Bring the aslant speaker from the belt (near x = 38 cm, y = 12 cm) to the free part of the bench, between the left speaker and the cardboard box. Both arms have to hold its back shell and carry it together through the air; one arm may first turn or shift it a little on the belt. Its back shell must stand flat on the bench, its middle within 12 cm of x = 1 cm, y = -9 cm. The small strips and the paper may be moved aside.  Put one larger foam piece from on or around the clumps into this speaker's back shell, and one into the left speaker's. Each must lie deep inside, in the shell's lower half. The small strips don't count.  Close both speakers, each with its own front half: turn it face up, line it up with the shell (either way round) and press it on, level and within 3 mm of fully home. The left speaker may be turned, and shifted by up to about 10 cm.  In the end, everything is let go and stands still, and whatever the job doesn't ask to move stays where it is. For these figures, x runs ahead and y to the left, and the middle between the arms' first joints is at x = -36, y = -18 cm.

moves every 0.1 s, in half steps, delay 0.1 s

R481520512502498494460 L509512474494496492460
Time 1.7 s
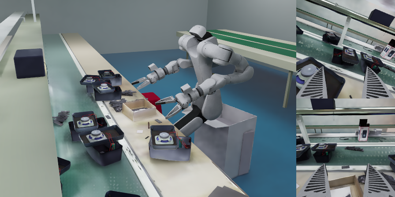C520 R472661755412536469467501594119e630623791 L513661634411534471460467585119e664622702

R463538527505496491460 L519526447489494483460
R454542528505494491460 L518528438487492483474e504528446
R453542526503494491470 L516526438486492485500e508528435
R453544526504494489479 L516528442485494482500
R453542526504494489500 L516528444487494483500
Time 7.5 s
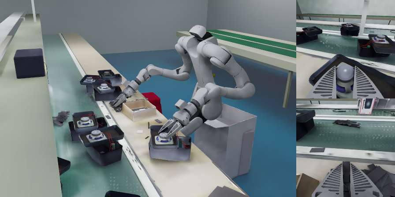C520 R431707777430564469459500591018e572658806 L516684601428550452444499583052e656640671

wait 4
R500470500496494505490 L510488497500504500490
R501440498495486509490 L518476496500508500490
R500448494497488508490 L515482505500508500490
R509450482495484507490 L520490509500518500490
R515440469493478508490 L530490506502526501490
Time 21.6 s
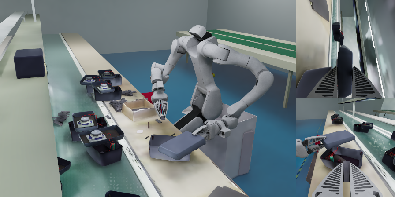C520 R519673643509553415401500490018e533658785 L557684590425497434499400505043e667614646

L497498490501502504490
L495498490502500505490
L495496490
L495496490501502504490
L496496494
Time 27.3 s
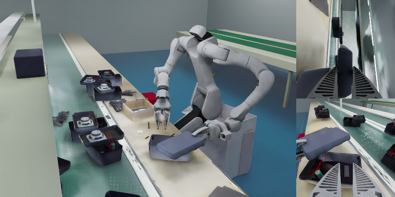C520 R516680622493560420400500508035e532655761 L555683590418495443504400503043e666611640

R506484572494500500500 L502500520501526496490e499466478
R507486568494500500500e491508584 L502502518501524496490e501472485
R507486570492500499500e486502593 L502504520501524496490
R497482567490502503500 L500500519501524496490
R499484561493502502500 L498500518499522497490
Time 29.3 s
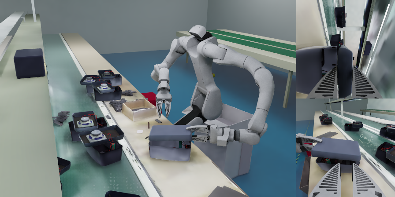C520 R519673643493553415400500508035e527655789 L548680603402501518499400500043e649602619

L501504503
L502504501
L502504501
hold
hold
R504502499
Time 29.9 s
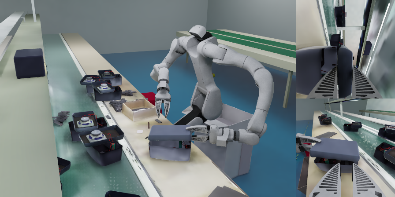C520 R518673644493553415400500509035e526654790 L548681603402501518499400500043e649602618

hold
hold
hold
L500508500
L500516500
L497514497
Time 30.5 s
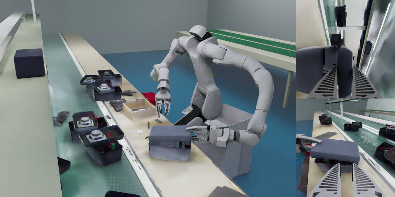C520 R519673643493553415400500509035e526654790 L549683603402501519499400500043e649604619

L495508496501500503490
L497508497e508526513
Re485492505 L497510497e513526517
Re485490507 L498512495
R492496499 L499512496
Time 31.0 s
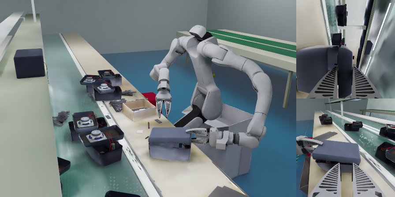C520 R519673643493553415400500509035e525654790 L548686603402500519500400499043e648608620

L501508498499500497514
L499504497499500497506
L500504500500500500505e506506506
L500504500e506506506
L501506498
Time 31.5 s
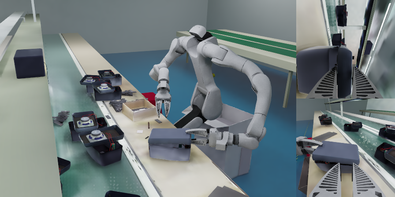C520 R518673643493553415400500509035e524653790 L548686603402500519500400499047e648610620

L501506498
L507506498
L513508498
R508500471496500501525 L518508498
R514502441491500501525 L518508498499498497500
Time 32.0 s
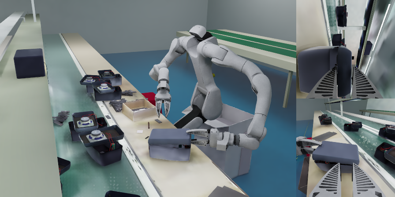C520 R519674643493553415400500509040e524653790 L549686603402500519500400499047e649610621

R513496434489502500514 L515508499e519506517
R513494433489502500500 L516510497499498496500e520508520
R515494429487500502500 L518510498
R515494435489500500500 L518508498501496498500
R513494434489500500500 L526508499499496496500
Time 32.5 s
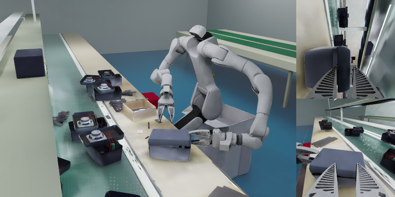C520 R523675626492545411400500510059e528656781 L553688602402502517498400500047e652610624

R514494431489500502500 L531506496499494496500
R514494437489500500500 L529504496499494496500e524498521
R510492461494500500500e520508473 L518502496e520504520
R509494469496500501500e521506478 L521504501501496496500
R509500469496500501500 L524502498
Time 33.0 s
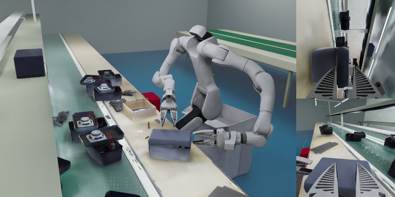C520 R525674614491539408400500510059e530657773 L558688601401505514495400500047e656609627

R509500469494500500500 L524502498501496496500
R509498474 L520498497
R507498479 L518500498501496498500e518502521
R507496481497500501500 L514498496e518504521
R505496485 L510502501
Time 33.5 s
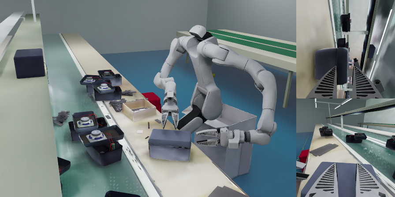C520 R526675607490536407401501510059e533658769 L563688600401507511493400500047e659607629

R505496487 L506502500501498498500
R503496486497500501500 L509500499
R503496486 L511502500
R502496488496500501500 L509500499501496498500
R503496492 L505500498e512504515
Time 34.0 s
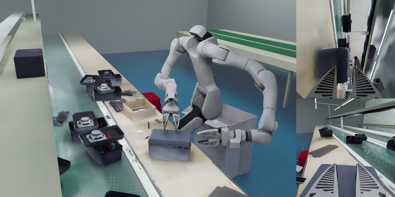C520 R527675605490535407401500511059e534658767 L565688600401508511492400500047e660607631

L504500499
hold
hold
hold
hold
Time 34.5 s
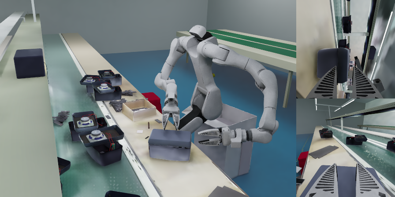C520 R527674604490533406401500511059e534658767 L565687600401509509491400500047e662606633

hold
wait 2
R500514500 L501490498487494493493
R501528498 L501480498475488487493
R500536500 L506474502469484485500
R497536501 L509474503470482483500
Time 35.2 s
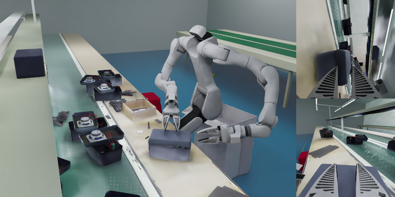C520 R528678604490533406401500510059e535658768 L564685599402517502483402514040e669601643

R497528501 L508472501469480485500
R499520504 L509470499471482486500
R499518504 L507472498470482483500
R499518504 L505472498470482483500e521474601
R497512503 L501470496469482485500e513486602
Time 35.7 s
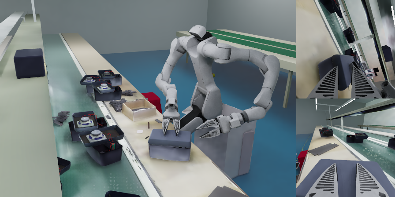C520 R528682604490533406401500510059e536659769 L565679599406528483467412534040e678591662

R499512504 L496468494467482486500
R496480505 L489472496471486487500
R495450507 L487474495474488489500
R490438505 L487480495480490491500e494512559
R468456518504502501477e493496495 L476482496479492493500e491524550
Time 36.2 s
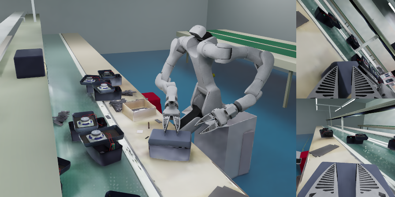C520 R528676605491533406401501510059e535658769 L563673598413534463451429551040e680591682

R448468532508504501477e488496504 L462482495477492492500
R449482537508506501490 L456480493477492492500
R447494541508506501500 L445482493481496493500
R438502544508506501500 L432486493482500496500
R431506545510506501500 L424488494482502496500
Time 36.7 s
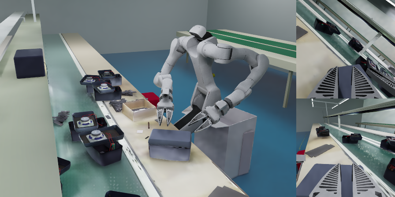C520 R517671612487538408401500514034e532657770 L553671597418534454443443559040e678598688

R455504531506504500500 L446488496488502498500
R458502530506504502500 L446490498488502498500
R449504537508504501500 L435496498485502495500
R435504545510506501500 L422492500485502495500e481564459
R457504531506504502500 L444490501490502499500
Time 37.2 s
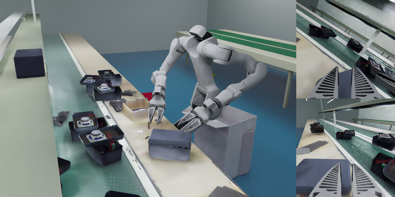C520 R503672621483543412402498518034e527656774 L539671595420533450440455566040e674611683

R458504530506502502500 L444490501490504499500
R444502537506504500500 L435496498485502495500
R431502545508506501500e485494512 L422494498483504494500
R460504530506504500500e494498504 L448492498491504497500
R461506531506504500500 L447494500491502497500
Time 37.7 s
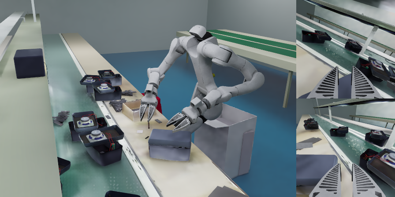C520 R490673629479548415403496522034e523654778 L523669594420530448440466572040e668625673

R448506539508504501500 L435498498485502495500
R435504545510506501500 L422494498483504494500
R458502530506504502500 L448494498491502497500
R456504529506504502500 L447494500491502497500
R441506534506504500500 L437498499485502495500
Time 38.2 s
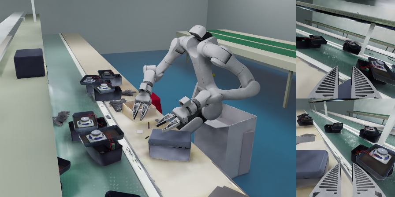C520 R480674636476552418403495525034e520652780 L511669594421529445439476576040e659636665

R428506540506504500500 L423494496483504494500
R451506529 L448494496489502496500
R450502527504504501500 L446494496491502495500e451534476
R439502529504504501500 L436502496492504493500
R427504533504504499500 L424500494489504494500
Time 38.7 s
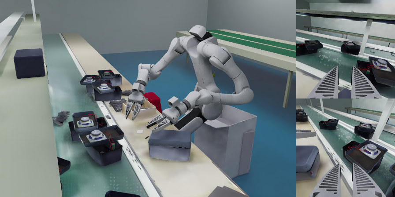C520 R466676644474556421404494527034e514648784 L495670593422528444439489579040e645646656

R447500524 L448496496492502497500
R447498524503504503500 L449502495498502495500
R437502527504504501500 L439514491503504491500
R425504533504504501500 L427512491506506489500
R445498523 L450502493502504494500
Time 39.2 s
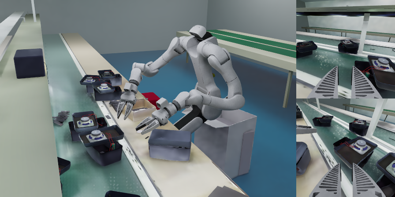C520 R454678650473558423404493529034e510645786 L482672591423532445440495580040e631652650

R473494511 L450508491508504494500
R492494504 L439526491517506489500
R496496501 L429522483519504488500
R496496501 L428520483521504488500
R496496501 L429520483522506491500
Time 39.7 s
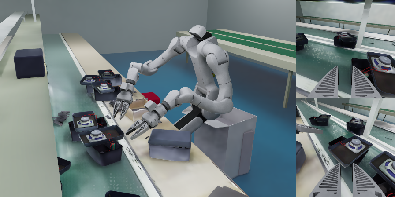C520 R449678652472558424405493529034e508643787 L468679587425546452442491581040e613656643

R496496501 L436516484520506492500
R496496501 L456508493513504494500
R497498501 L463504497512504496500
L465510498512504496500
L465508496510502495500
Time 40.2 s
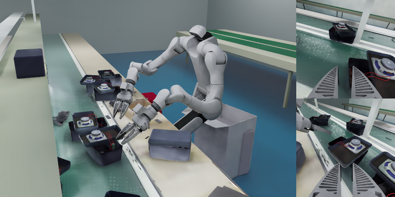C520 R449678652472558424405492530034e508643787 L457684583428558462444484581040e594654636

L470506500510502497500
L477504500507502498500e481480470
L481506500507504498500e491478467
L488504492
L486500497504502499500
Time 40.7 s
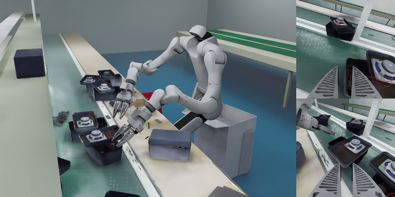C520 R449678652472558424405492530034e508643787 L452686582429562466444481581040e588650631

L486502504
L486502504505502498500e492482476
L486504504e493480472
L492498493
L496498499
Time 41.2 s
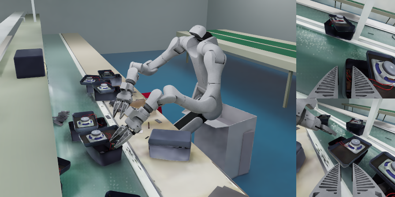C520 R449678652472558424405492530034e508643787 L450687582430564468445480581040e586648628

L497498503
L496500505
L496500505
L496500505
hold
hold
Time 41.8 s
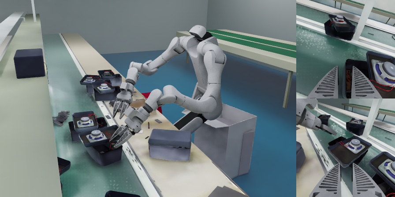C520 R449678652472558424405492530034e508643787 L449687582430564468445480581040e586647627

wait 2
L488516498502500501494
L479534495502500501494
L476542489
L475542487
L475542487
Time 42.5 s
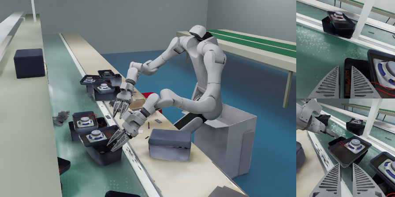C520 R449678652472558424405492530034e508643787 L445694582430564469445478581034e584646627

L475542487
L484522490500500500466
L494504494500500500466
L499496496500500500486
L499496497500500500493
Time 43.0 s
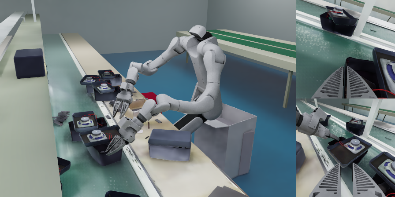C520 R449678652472558424405492530034e508643787 L441701580430564469445478581007e581645626

L499498497500500500493
L499498497499500502493
L497490503494500498493
L494482506487500493493
L495484507491498495493
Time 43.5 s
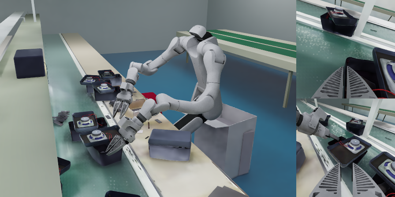C520 R449678652472558424405492530034e508643787 L441700580431565467444481581007e581645626

L499492504498494499494
L509496499500486500494
L516496497500480500494
L519498500501476503494
L518500502501474503494
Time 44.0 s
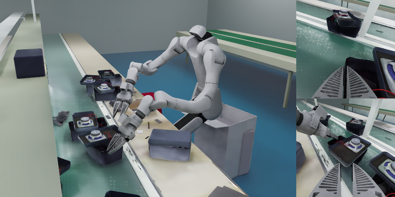C520 R449678652472558424405492530034e508643787 L444698580437565457434485573007e577649632

L520500503502472501494
L520498505502472501494
L517498506499472502494
L516498508499472502494e469522576
L515500512501472503494e464518585
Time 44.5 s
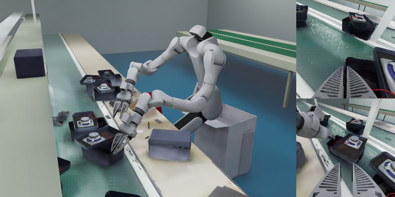C520 R449678652472558424405492530034e508643787 L450698579449565443419485557006e574653643

L512500521504474501494
L508498520503474503494
L511496510501472503494e459496562
L508496513501472503494e454490564
L503498522501472503494
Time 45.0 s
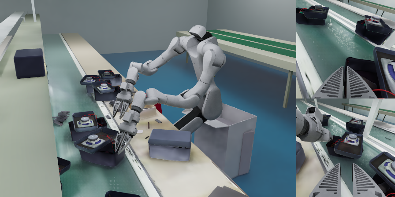C520 R449678652472558424405492530034e508643787 L455699580464565433407485535006e565655659

L500500519501478503494
L500502513503484503494
L497500508501494503524
L497496503499498502524
L497496501499500502519
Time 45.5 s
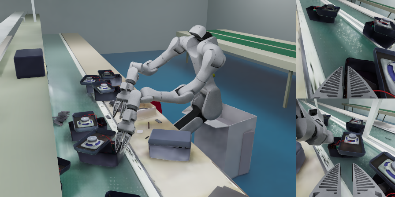C520 R449678652472558424405492530034e508643787 L457700583473565429404483521018e559652668

hold
hold
L501502504
hold
L506472502
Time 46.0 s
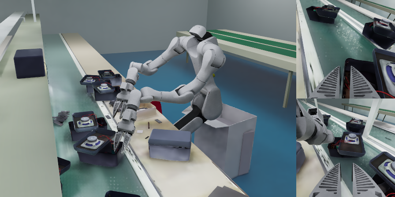C520 R449678652472558424405492530034e508643787 L456699583473565429404483521028e559652668

L509442503
L506450500501516498507
L498466499501532498507
L501488490499538497505
L503500486499538497500
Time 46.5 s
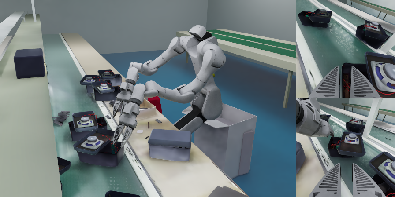C520 R449678652472558424405492530034e508643787 L455689583460565435409483539034e563654667

L501506485497540497500
L499504485497540497500
L502504484497538497500
L502500484497538497500
L502500484497540497500
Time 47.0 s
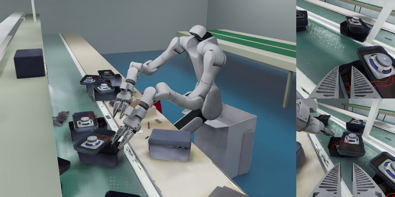C520 R449678652472558424405492530034e508643787 L453689582442564450426484566034e573656653

L502500482497540497500
L504502478497538497500
L504504478497538497500
R508504471 L502504482497534497500e555436394
R518508443 L503500480497530497500e546430406
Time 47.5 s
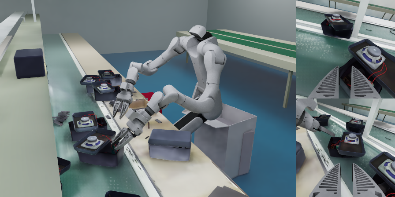C520 R449678651471558424405492530034e508643786 L451689581428565474454485588034e585648629

R525512437 L507498475496524499500
R522512438 L504496478496524499500
R522512433 L499498485498526499500
R522510438 L499494478496524499500
R522510438 L498492476496524499500e502432454
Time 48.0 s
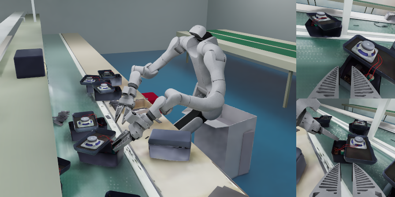C520 R454680636471558424405493530034e510645773 L450691580425565492477486596034e592633613

R523514434 L497490478496526499500
R523510436e520502437 L497486473496522501500
R522506431e520500437 L495484473497522503500
R530510432 L492486480497524501500
R526510439 L493484478497522501500
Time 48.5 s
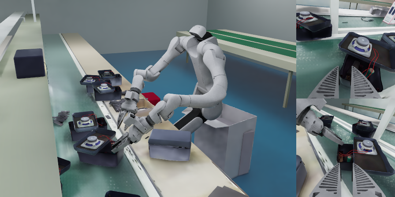C520 R459683621471558424405492530034e513645760 L450692578426566509501487599034e589619605

R514500460 L492480480497512503500
R511502468 L493482483497510501500
R510504467 L496494492498512499500
R511504468 L492486487499510502500
R507502473 L493488489499510502500
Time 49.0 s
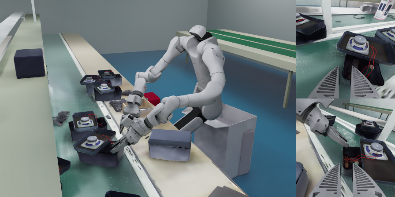C520 R462685610472558424405493530035e516643751 L449691576428567519515488598034e582613603

R505502479 L493490491499508502500
R506502483 L492490493
R505502487 L495492496499504502500
R504502489 L496496499
R502502488 L497494497499504502500
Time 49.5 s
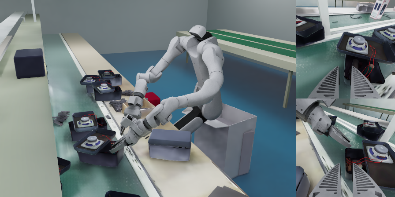C520 R464685607472558424405493530035e517642748 L448690575429567522519489597034e579610603

R505502487 L496496499500506500500
R504502489
R503500492 L494492498
L499496497
hold
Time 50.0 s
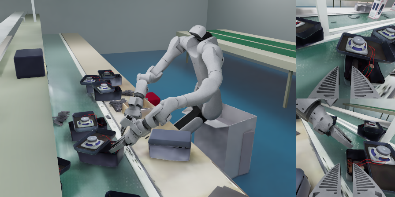C520 R464685605472558424405493530035e517641746 L448690575429566524522489597034e577609603

hold
hold
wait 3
R494518492 L490518505
R488538481 L478538509
R489544477 L470544513
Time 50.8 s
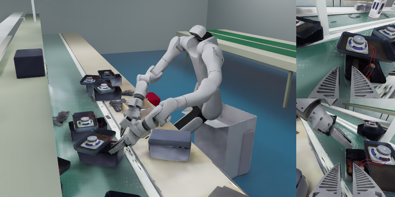C520 R463688604471558424405492530035e518641745 L447692575430567524522489597034e574610603

R490542475 L468540512
R490538475 L469536508
R491534478 L472530507
R494524481 L476520506e474504514
R500510489500498500466 L485508505499498502465e492506506
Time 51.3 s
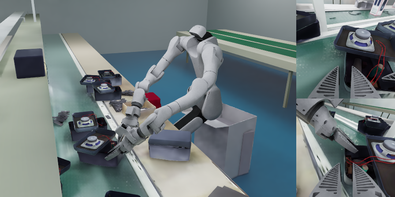C520 R460698599471558424405492530035e520638739 L441702577430567523522489597034e565611607

R504500495500498500466 L492502512501498503465e504504499
R503498499500498500484 L503502497500498500484
R501500498500500500495 L505502493501498498494
R500500500498500499495 L504502495501498498495
R499500502500500500495 L501502496500498500495
